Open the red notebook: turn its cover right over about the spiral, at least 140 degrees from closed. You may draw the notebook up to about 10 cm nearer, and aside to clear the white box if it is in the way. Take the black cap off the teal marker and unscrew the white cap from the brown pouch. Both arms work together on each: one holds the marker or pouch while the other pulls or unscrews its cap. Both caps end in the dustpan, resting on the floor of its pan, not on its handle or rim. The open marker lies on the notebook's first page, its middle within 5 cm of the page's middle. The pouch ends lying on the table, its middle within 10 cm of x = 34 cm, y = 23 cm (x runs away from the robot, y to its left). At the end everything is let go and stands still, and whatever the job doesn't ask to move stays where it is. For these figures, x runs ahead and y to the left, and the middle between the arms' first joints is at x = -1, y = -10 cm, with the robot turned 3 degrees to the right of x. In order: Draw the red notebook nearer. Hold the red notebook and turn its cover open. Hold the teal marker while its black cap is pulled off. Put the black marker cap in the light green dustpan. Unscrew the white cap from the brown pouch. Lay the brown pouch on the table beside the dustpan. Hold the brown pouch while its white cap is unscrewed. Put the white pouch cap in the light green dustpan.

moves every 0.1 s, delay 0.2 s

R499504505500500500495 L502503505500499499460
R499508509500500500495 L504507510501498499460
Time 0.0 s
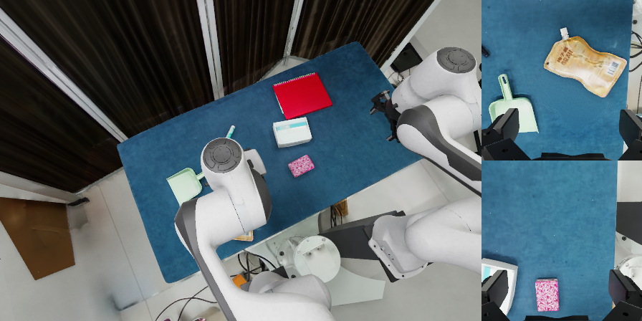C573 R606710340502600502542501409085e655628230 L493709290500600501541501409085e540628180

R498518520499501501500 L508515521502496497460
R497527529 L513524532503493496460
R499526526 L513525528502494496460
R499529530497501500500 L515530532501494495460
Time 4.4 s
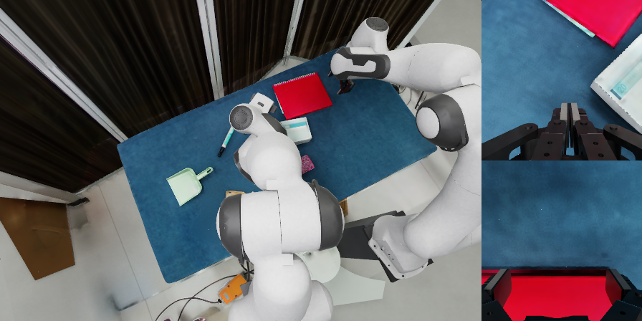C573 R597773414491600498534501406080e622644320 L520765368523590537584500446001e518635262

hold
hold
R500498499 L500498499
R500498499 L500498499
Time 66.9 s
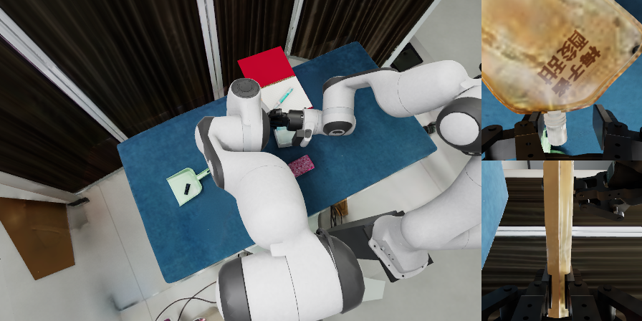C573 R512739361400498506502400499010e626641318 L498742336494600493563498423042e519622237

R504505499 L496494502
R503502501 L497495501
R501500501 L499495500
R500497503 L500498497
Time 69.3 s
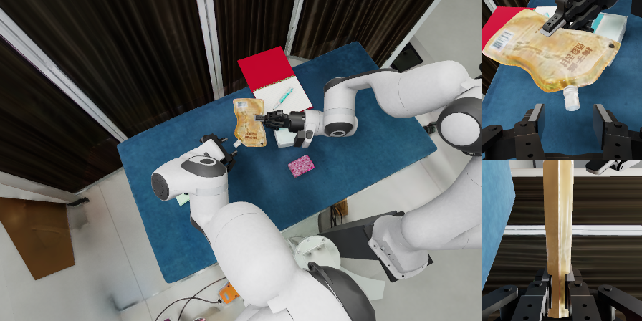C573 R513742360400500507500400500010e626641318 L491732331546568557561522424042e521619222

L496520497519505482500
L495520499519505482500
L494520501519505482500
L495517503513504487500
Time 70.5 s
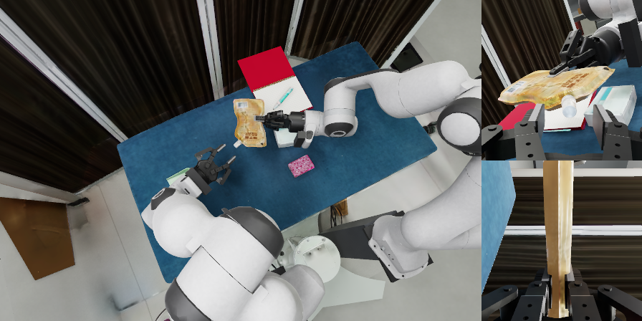C573 R513742360400501507499400500010e626641318 L490739329569509571565535432042e494631243

L499509502502502495500
L500506502501502496500
L502504501500502497500
L502503501500502497500
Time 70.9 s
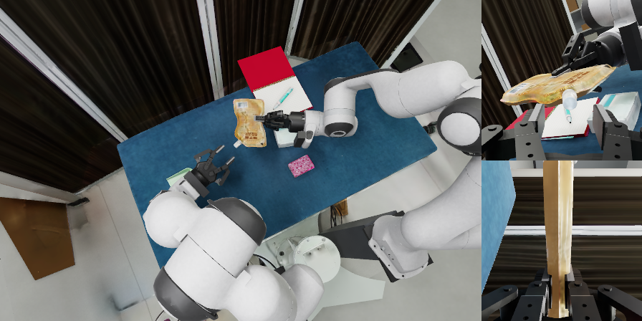C573 R513742360400501507499400500010e626641318 L489741330570502571566536434042e489635247

L502505500500502497500
L502505500
L501504499
L501502499
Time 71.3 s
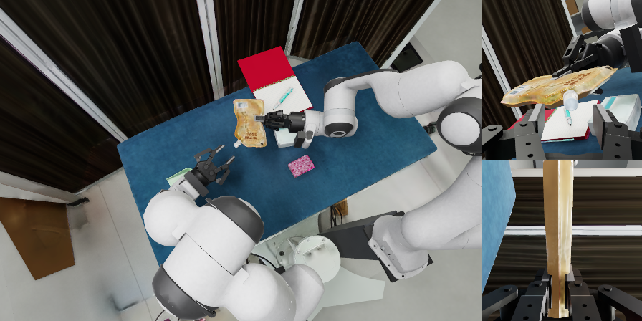C573 R513742360400501507499400500010e626641318 L489741330571500571566535434042e488636248

hold
L501498498
L501498498
L501498498
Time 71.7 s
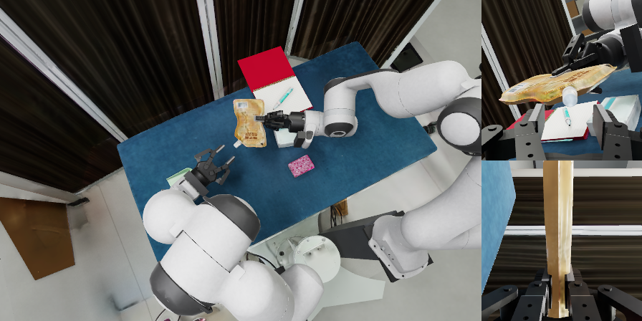C573 R513742360400501507499400500010e626641318 L489743330571499570567534434042e486638249

L500498499
L500498499
L500498499
L500498499
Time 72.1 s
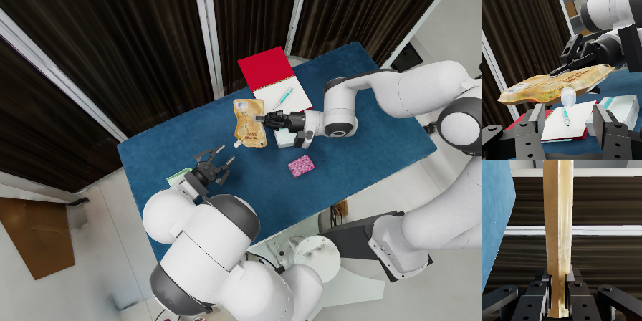C573 R513742360400501507499400500010e626641318 L489743330572499570566534433042e486638249

L500498500
L503498502
L506497505
L512497510
L516497514499499501500
L517498516
L516501518498497501500
L514502516498497502500
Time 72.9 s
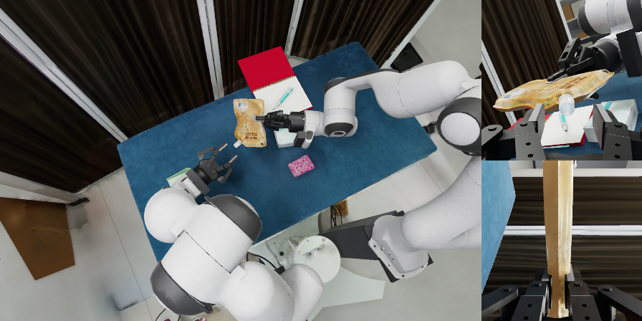C573 R513742360400500507500400500010e626641318 L492741332573498568565534432042e487637249

L512504513498497502500
L508504509498496502500
L504504506498496501500
L502504504498496501500
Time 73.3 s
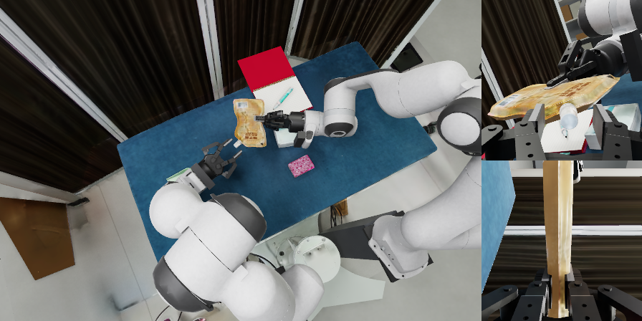C573 R513742360400500507500400500010e626641318 L496740335574498568564534431042e488637250

L502504503498496501500
L502504503498496502460
L502504503498496502460
L502503502498497501460
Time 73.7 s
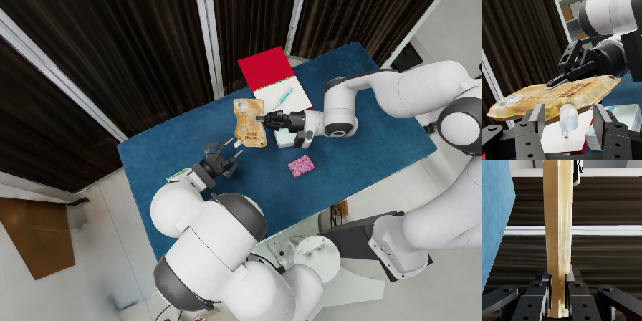C573 R513742360400500507500400500010e626641318 L496741336573498568565534432041e489637250

L502501502499499501469
L501500501500499501478
L500500500500500501485
L499501500500500500485
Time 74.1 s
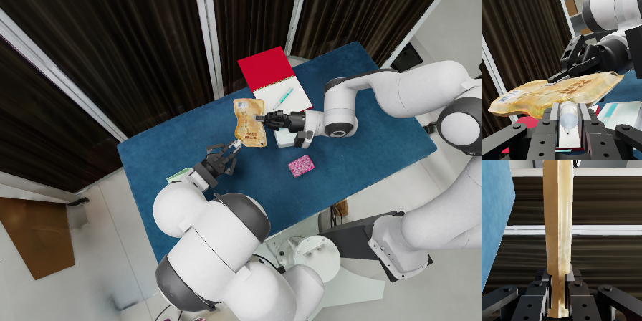C573 R513742360400500507500400500010e626641318 L497741337571500570566534433015e490636250

L499501499500500500485
L499501499
hold
hold
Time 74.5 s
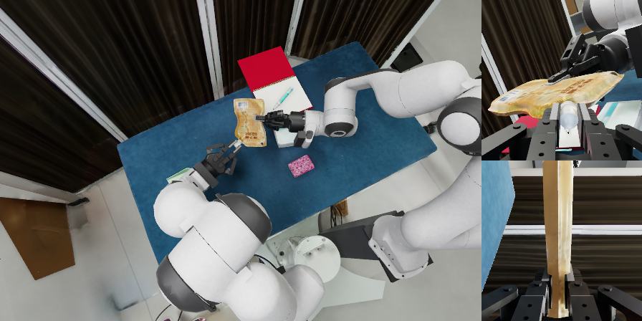C573 R514742360400500507500400500010e627641318 L497741337571500570566534433015e490636250

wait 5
L500500500483500483490
L500500500468500469490
L500500500470500470490
L500500500463500463490
L500500500458500459490
L500500500465500465490
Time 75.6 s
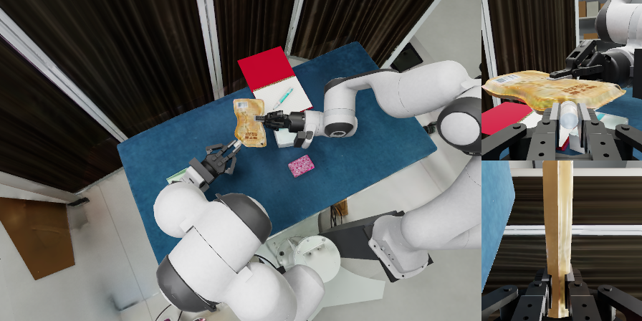C573 R513742360400500507500400500010e626641318 L497742337571501570570500429015e490636250

L500500500461500461490
L500500500457500458490
L500500500465500465490
L501500500461500461490
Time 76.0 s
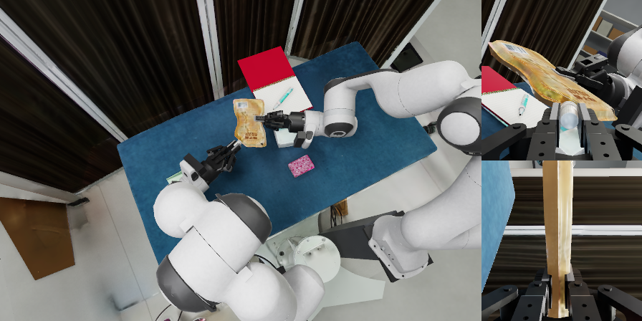C573 R513742360400500507500400500010e626641318 L496742337571501570560448440015e490636250

L501500500457500458490
L501500501464501465490
L502500501460501461490
L502500501457501457490
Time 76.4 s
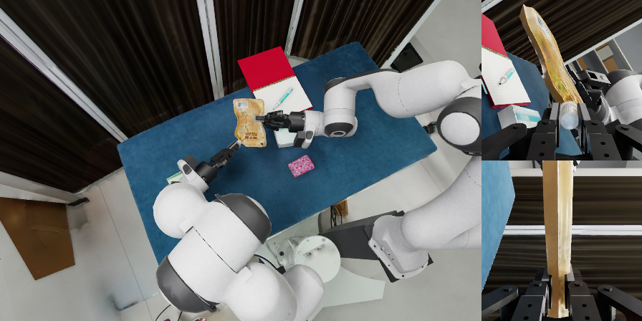C573 R513742360400500507500400500010e626641318 L496742336571501571532410469015e490636249

L503500501465501465490e500501502
L503500501461501461490e500501502
L503500501457501458490
L503500501465501465490
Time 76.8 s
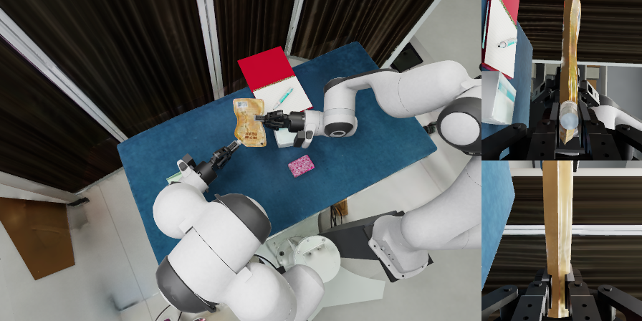C573 R513742360400500507500400500010e626641318 L496742336571501571494400507015e490636249

L503499501461501461490
L504499501457501457490
L504499501465501465490
L502499500478501478490
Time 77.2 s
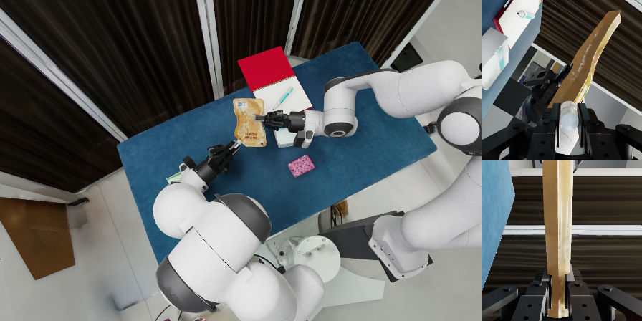C573 R513742360400500507500400500010e626641318 L496742336571501571458420543015e490636250

L500499499489501489490
L497499495495501494490
L493499491498501497490
L487500487498502499490
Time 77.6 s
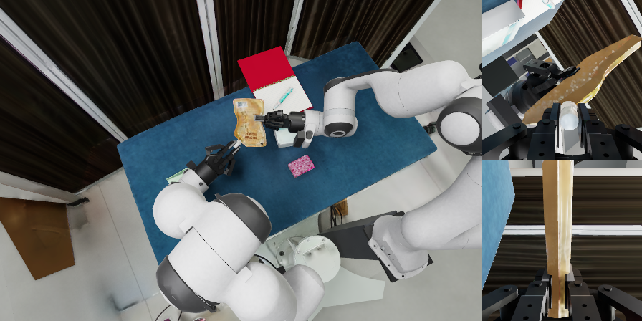C573 R513742360400500507500400500010e626641318 L496742336571501571442444559015e490636249

L483501484497503501490
L479504483495504506490
L476505483493505509490
L473507486490506515490
